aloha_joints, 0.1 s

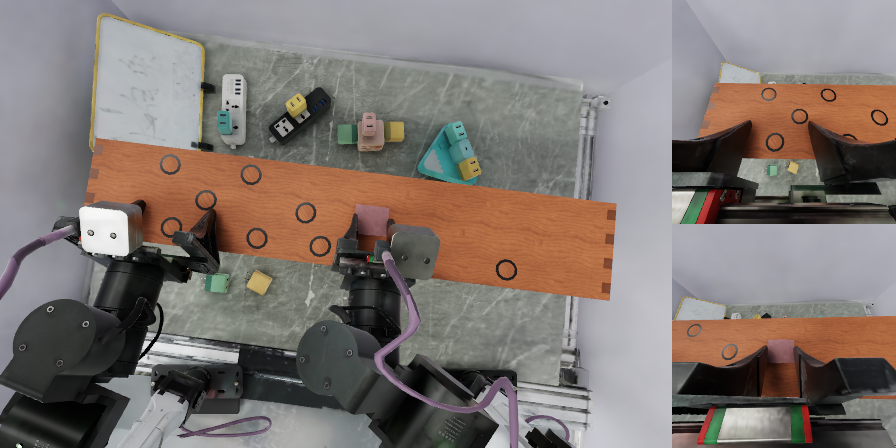R joints 56 96 111 -49 55 32, 333 -43 389, 95 -7 -31, -9 -100 -4, 44. L joints -22 69 85 -38 -15 -5, 343 215 387, 93 -9 -35, -10 -100 0, 91. Camera 298 8 853, 7 -1 -100, 2 -100 1
[-0.376, 1.196, 1.491, -0.659, -0.255, -0.090, 0.99, 0.980, 1.672, 1.935, -0.857, 0.965, 0.550, 0.47]

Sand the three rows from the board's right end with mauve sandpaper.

[-0.376, 1.209, 1.474, -0.744, -0.251, -0.091, 1.00, 1.011, 1.754, 1.972, -0.920, 0.874, 0.583, 0.31]
